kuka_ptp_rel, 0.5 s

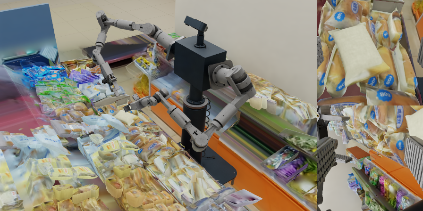R joints -52 23 35 -109 158 36 3, 408 -187 258, 4 91 -42, -14 -41 -90, 62. L joints 25 79 -52 -94 -85 63 11, 393 -34 245, -11 -82 -56, -99 3 15, 78. Camera 1116 1302 1274, -46 -68 -56, -83 56 0

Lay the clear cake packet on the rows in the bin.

R: GRIP(62.8)
L: PTP_REL {A1 -6.14, A2 4.47, A3 5.09, A4 5.24, A5 1.69, A6 7.58, A7 -17.12}
L: GRIP(80.2)
